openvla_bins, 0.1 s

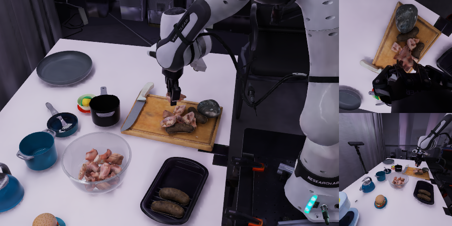R 9 -52 1347, -2 75 66, 23 65 -73, 47. Camera 970, 0 -75 -66

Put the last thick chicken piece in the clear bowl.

122 130 121 128 129 128 23
